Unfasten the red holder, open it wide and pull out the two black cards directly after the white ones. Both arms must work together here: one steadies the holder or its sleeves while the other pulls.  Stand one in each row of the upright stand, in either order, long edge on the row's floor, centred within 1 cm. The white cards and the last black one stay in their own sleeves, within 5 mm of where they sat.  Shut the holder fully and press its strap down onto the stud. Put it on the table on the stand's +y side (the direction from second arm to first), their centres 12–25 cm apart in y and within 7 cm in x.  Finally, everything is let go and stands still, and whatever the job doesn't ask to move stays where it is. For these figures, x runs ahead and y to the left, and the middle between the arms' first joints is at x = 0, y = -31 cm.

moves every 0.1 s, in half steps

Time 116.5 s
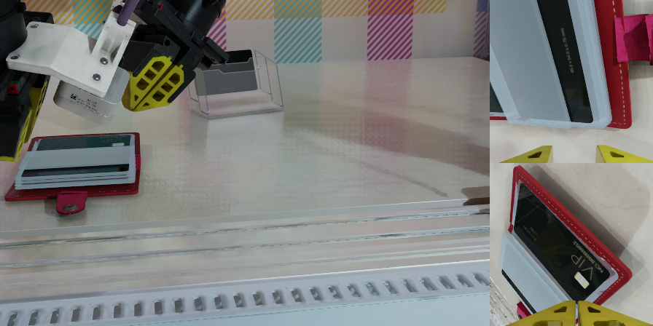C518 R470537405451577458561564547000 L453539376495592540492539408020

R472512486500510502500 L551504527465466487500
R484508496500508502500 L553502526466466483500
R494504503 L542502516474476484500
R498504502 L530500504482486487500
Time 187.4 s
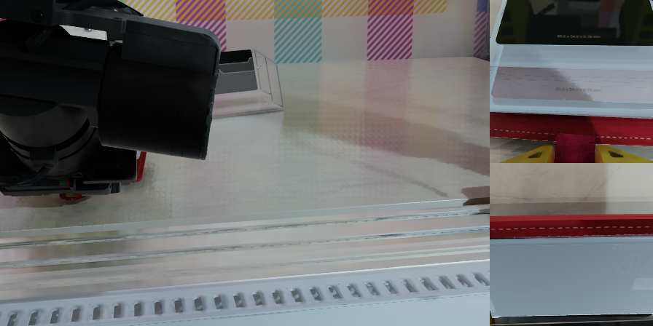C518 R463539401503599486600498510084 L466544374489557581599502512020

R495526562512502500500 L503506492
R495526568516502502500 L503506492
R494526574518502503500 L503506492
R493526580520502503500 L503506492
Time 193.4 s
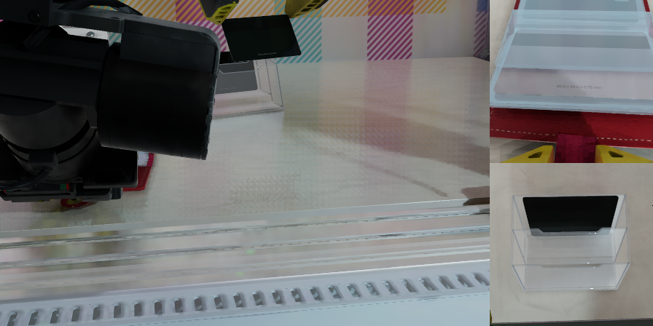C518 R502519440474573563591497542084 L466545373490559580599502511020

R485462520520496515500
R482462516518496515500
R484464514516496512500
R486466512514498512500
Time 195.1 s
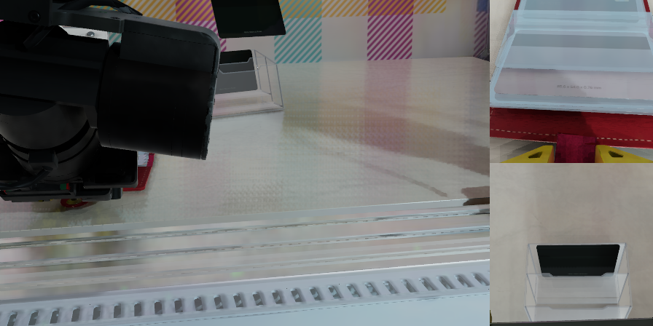C518 R498512446466562571590500543084 L466545373490559580599502511020

R465518576517502506500
R464518570514502504500
R461506565513500506500
R465494548511500508500
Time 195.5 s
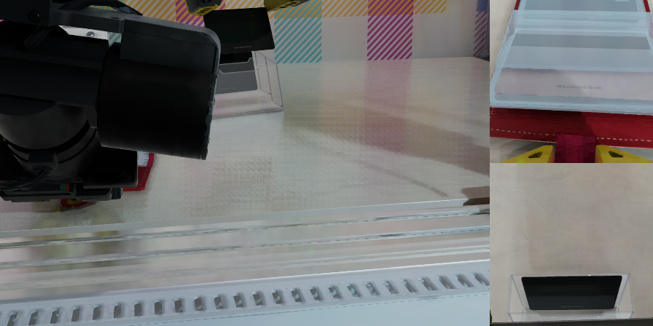C518 R495517454466558574591499542084 L466545373490559580599502511020

R475492533507500505500
R483508518
R486520512
R489534509
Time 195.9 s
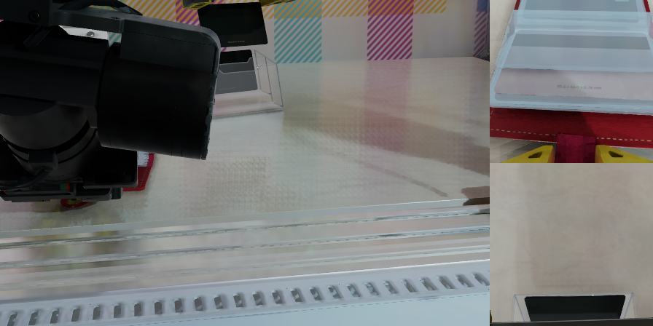C518 R494515456465555576591500542084 L466545373490559580599502511020

R494546503
R498558498
R499564494
R499562496
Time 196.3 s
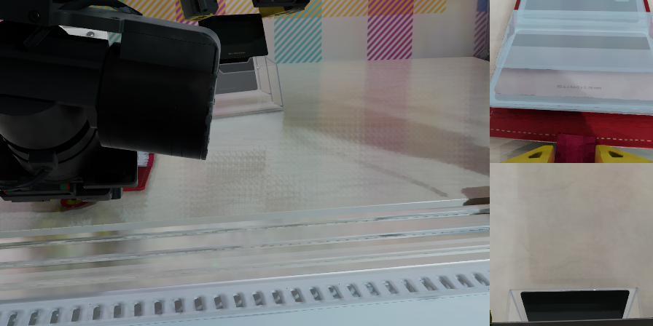C518 R494519455465554576591500542084 L466545373490559580599502511020

R497558495
R494548497
R494542497
R496540497
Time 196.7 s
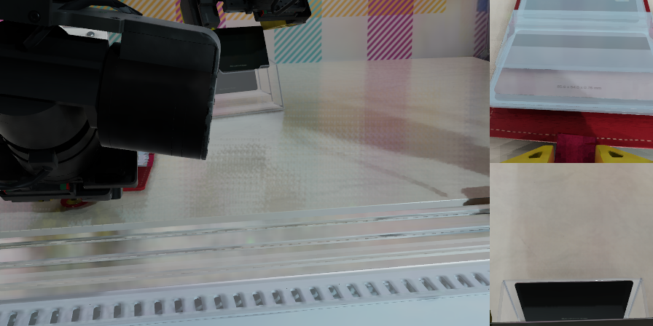C518 R495523455464554576591500542084 L466545373490559580599502511020

R497542495
R499546496
R499548496
R499546496
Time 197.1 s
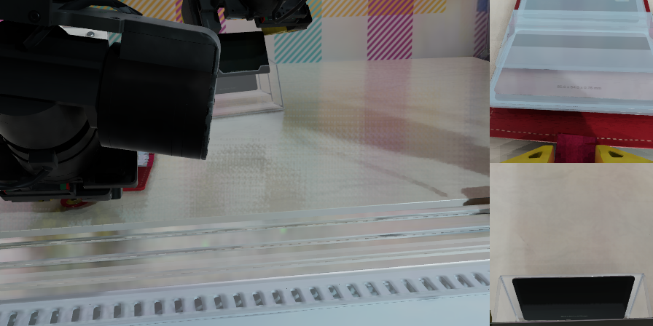C518 R495524455464554576591500542084 L466545373490559580599502511020

R497546494
R499546494
R499542496
R498538498
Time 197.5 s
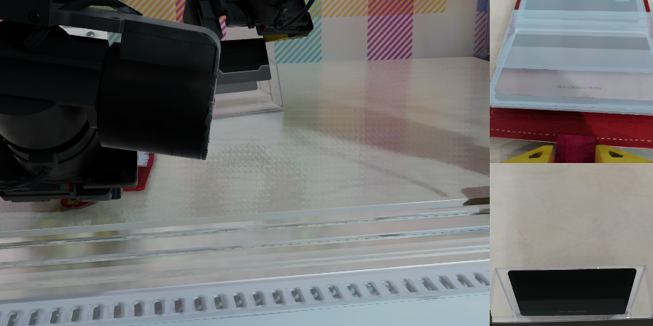C518 R495526454464554576591500542084 L466545373490559580599502511020

R498534498
R498534498
R498534498495502495500
R498534498495502495500
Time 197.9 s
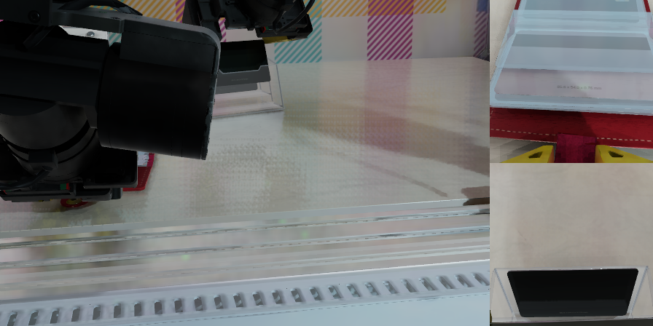C518 R495528455465554576591500542084 L466545373490559580599502511020

R499530496495502495500
R498516498
R496504497
hold
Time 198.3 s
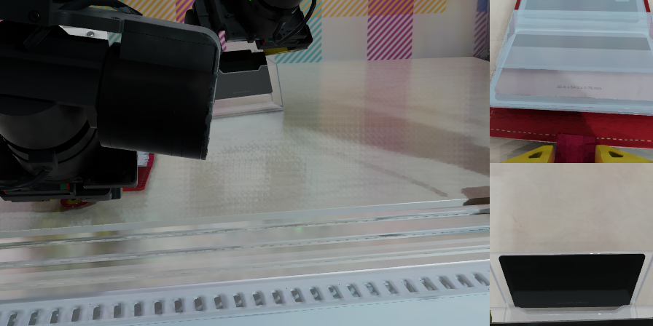C518 R495531454466556576591498542084 L466545373490559580599502511020

hold
hold
hold
hold
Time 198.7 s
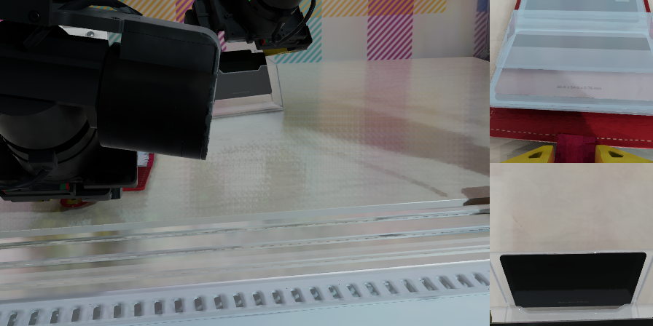C518 R495531454466556576591499542084 L466545373490559580599503511020

hold
hold
R500498502502500500514
R500498502502500500508
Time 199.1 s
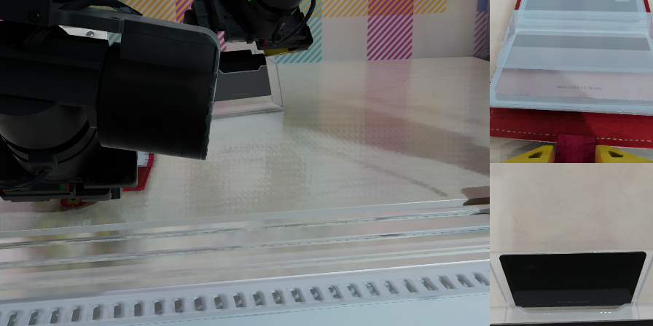C518 R495531454466556576591499541089 L466545373490559580599503511020

R500498502500500500505
hold
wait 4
R500472498
R501448494
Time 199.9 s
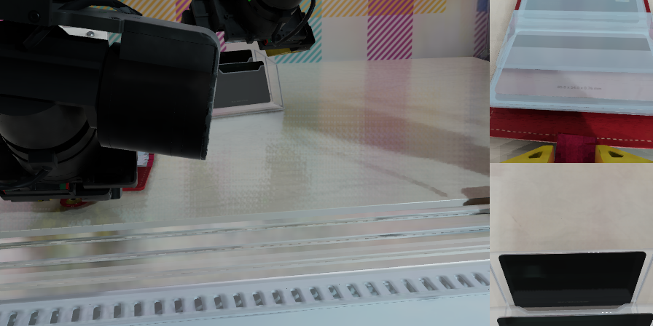C518 R495531454466556576591499541091 L466545373490559580599503511020

R508430473498498502500
R515410454
R515418454499498506500
R504454444481496505500
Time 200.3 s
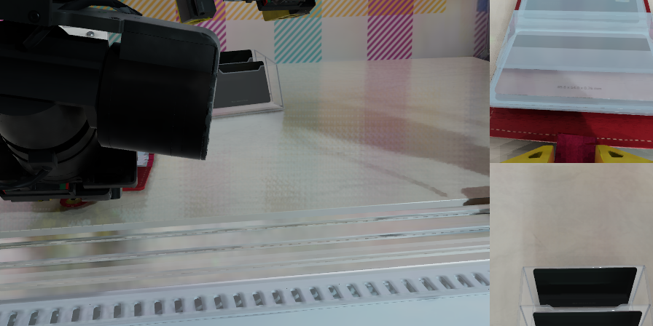C518 R494519450463554576590501543091 L466545373490559580599503511020

R497498435461496503500
R485518423447492505500
R471506417444490510500
R468500413441488514500
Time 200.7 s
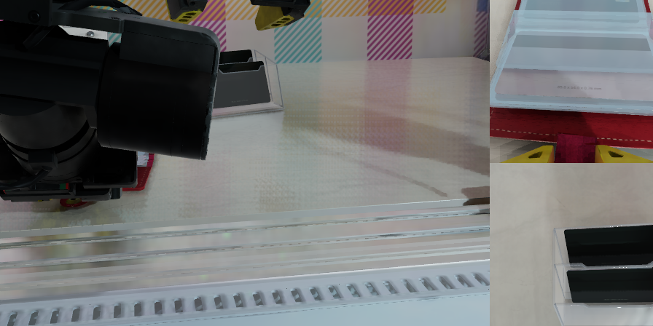C518 R491521442461568562589512543091 L466545373490559580599503511020

R470500409440488514500
R471502407438488513500
R471504405438488513500
R469514403436488513500
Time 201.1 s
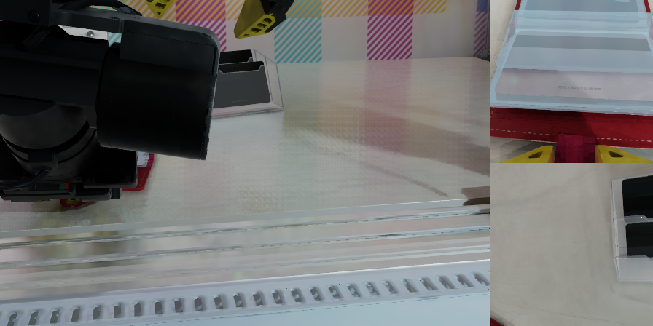C518 R485520432453577542586530542091 L466545373490559580599503511020

R469526403436486511500
R469540401434486511500
R469548401432486509500
R468548401432486511500
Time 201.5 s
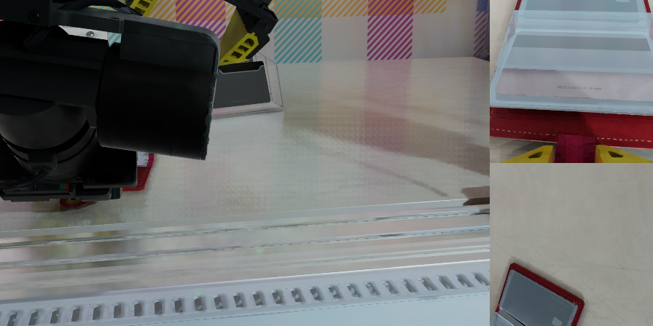C518 R480525421447583518582545535091 L466545373490559580599503511020

R465540402434486513500
R476524424450490509500
R477518430454490510500
R477514436456490510500
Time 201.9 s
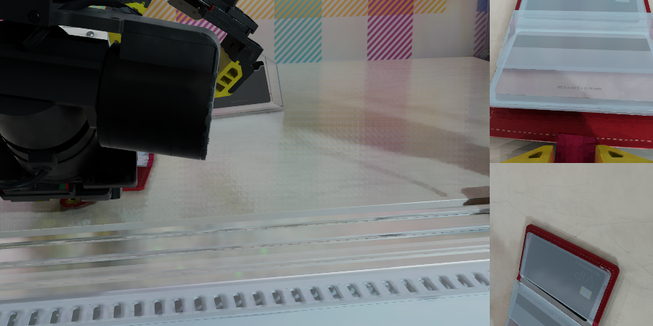C518 R476530412443582498579556527091 L466545373490559580599503511020

R477516436456490510500
R483510449467490507500
R485508464477492507500 L500500498506500499500
R487508474485494506500 L500500498512500500500
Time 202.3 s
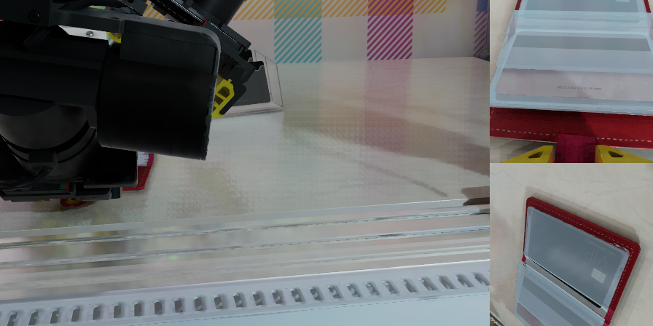C518 R474534407442580487577560521091 L466545373490559580599502511020

R489510480489496507500 L498500500514500502500
R490512482491496505500 L498500500514500502500
R493514481491496505500 L498500500514500500500
R497520481492496503500 L498502500514500500500
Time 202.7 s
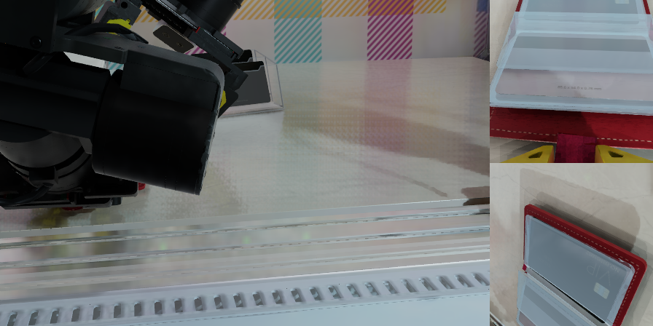C518 R472535408440579487576561521091 L466545373490553584599502511020

R501518480490494501500 L498500500512500502500
R505522478490494501500 L498500502508500501500
R507524477490494501500
R507520477490496501500
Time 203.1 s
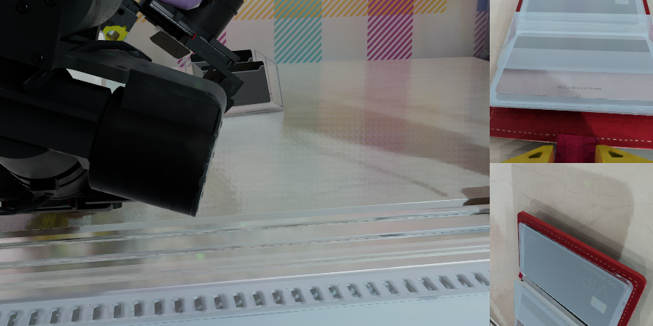C518 R471536408440579487576562521091 L466545373490551586599501511020

R510518475490496501500
R512518475488496498500
R512516475488494498500
R512516473488494498500
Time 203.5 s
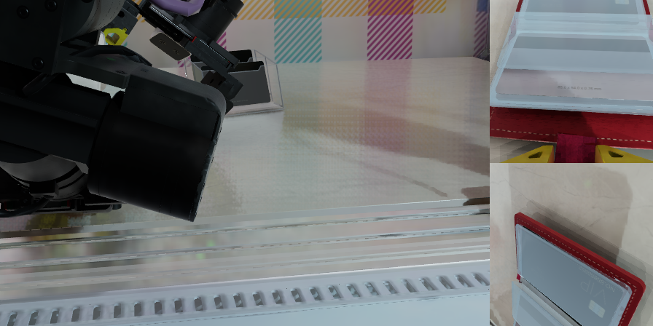C518 R471537408439578487575562521091 L466545373490550586599501511020

R512514475488494498500
R511514477490496499500
R506508485494498497500
R505504491
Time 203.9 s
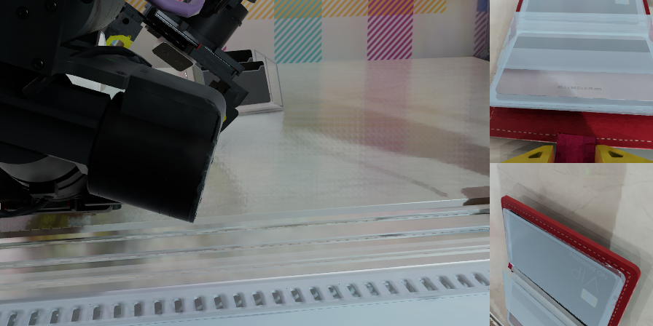C518 R472538405440578483575563520091 L466545373490549586599501511020

R501500496
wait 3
R490500499
R476500499
R464500499
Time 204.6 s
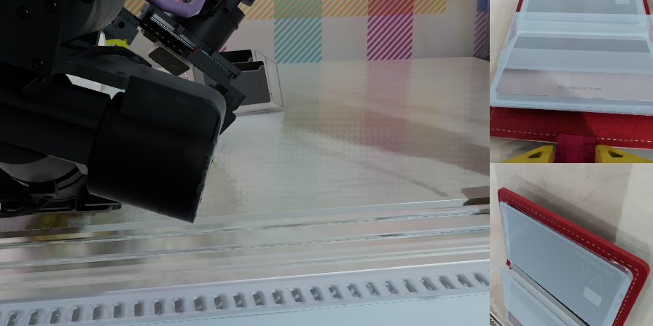C518 R471539404440578481575563520091 L466545373490549586599501511020

R455494506
R463484505502500500500
R475476505502498500500
R484466500 L498500500492500501500
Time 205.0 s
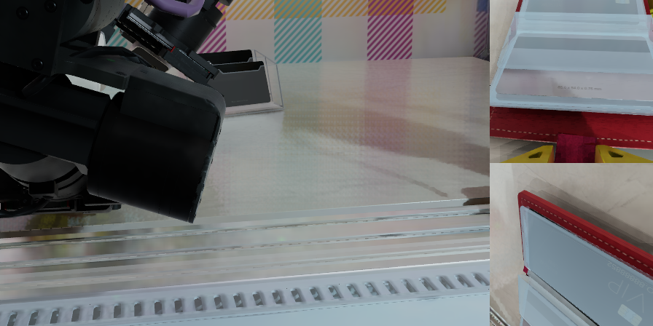C518 R467539402441578480575563520091 L466545373490549586599502511020

R484458496 L498500500486500500500
R482454483 L500500500480500499500
R479446477 L504500499474500496500
R478440473505502505500 L506504497478500495500
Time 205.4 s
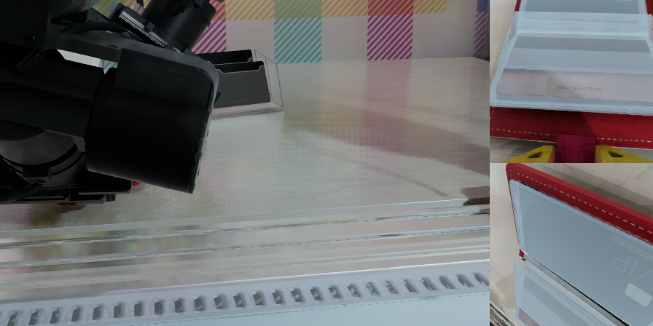C518 R466539398444580477577560520091 L465544374489553584599503511020

R478434471507504507500 L509506495482500496500
R480432471509504511500 L511508495486502496500
R480434469508502513500 L513508496489500494500
R480440469504500515500 L513506496489500492500
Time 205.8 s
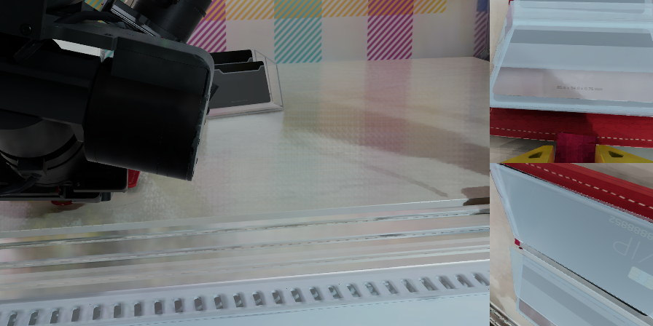C518 R466537395446582482580557520091 L465545373489556582599506510020

R478446467502498514500 L515504496491500491500
R479448465500498516500 L514502498493498491500
R477448460499496518500 L512502500497498494500
R477444460497494518500 L510500503
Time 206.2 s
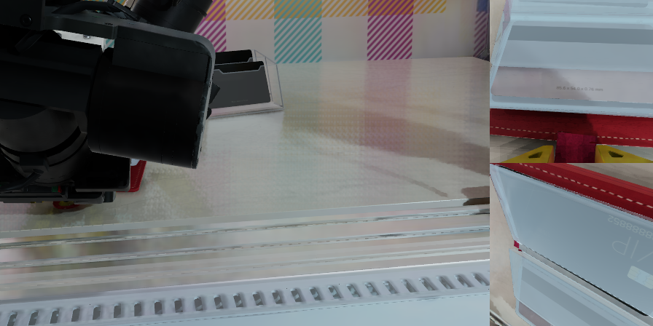C518 R467537395447583485581555520091 L465545372490559580599505510020

R476444456495494520500 L510498503
R476446452494492517500 L508498503
R477448446493492519500 L508498503
R475448446492492517500 L508498503
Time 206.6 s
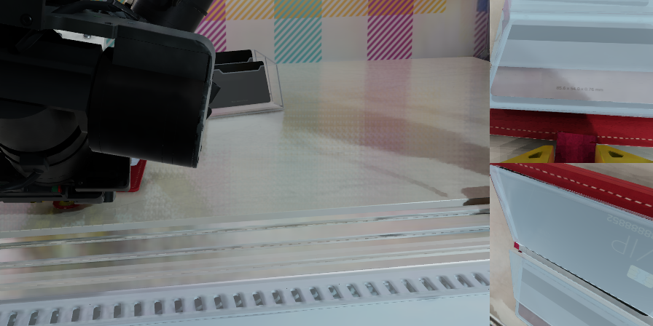C518 R467537394446583488581555521091 L465545372490559580599505509020

R475450448489490519500 L508498503501498494500
R475450448488490516500 L508498503501498494500
R475450448487488518500 L508498503501498494500
R475450448487488518500 L508498503501498494500
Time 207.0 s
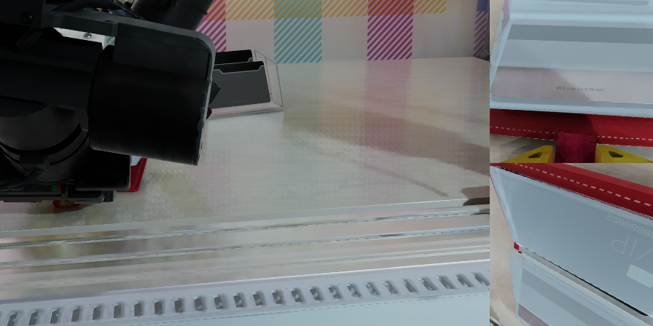C518 R467537394446583489581555521092 L465545372489560580599505509020

R475450446487488518500 L508498503503498494500
R477452448488488516500 L508498503503498494500
R477456450488488516500 L508498503503498494500
R477456450486488516500 L508498503503498494500
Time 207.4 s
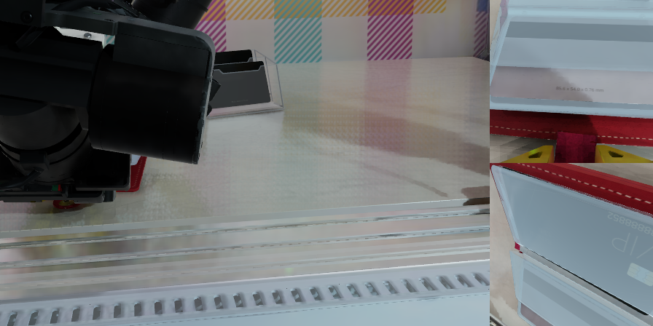C518 R467536394446583490581555521092 L465545372489560579599505509020

R477456450486488516500 L508498503503498494500
R477456450486488516500 L508498503503498494500
R477456450486488516500 L508498503503498494500
R477458450486488516500 L508498503503498494500
R477458450486488516500 L508498503503498494500
R477458450486488516500 L508498503503498494500
R477458450488488516500 L510498503503498494500
R477458450488486516500 L508498503503498494500
R500500500500500500500 L500500500500500500500
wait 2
R499498496
R497496506497498506500 L500500500500502498490
R498496514493496509500 L502500500500504498490
R497494522490494513500 L502500500500506498490
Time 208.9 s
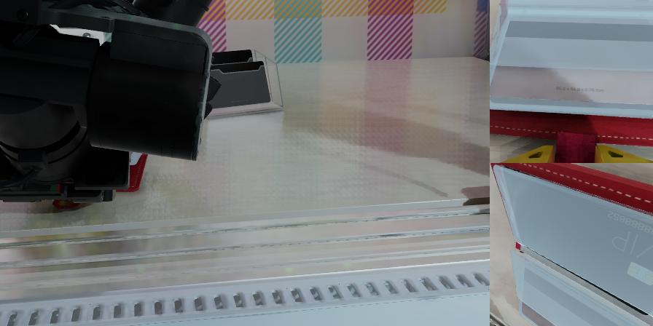C518 R467536394445583489580556519092 L465545372490560579600504509020

R496492530490494515500 L502500502500506498490
R493494535494494515500 L502500500500508498490
R490496541498494514500 L502500500500510498490
R487496549502494512500 L502500500500508500490
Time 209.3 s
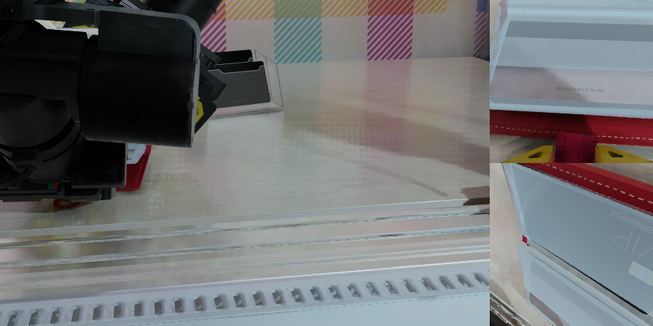C518 R468536395442579481578560516092 L465545373494561579600502506020

R486496555507496509500 L502500498500506500490
R484494556511498508500
R486490557513498508500
R486490559513498508500
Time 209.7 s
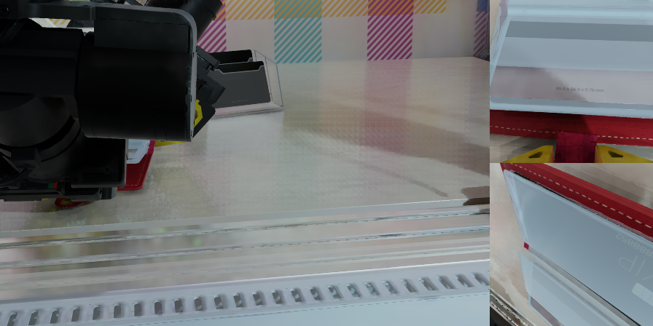C518 R467536396442578478577562516092 L466545373495561579600502505020

R487488565513500508500
R487490563515502506500
R488488555515502506500 L500500500494500501490
R489488549514500504500 L500500500490500501490
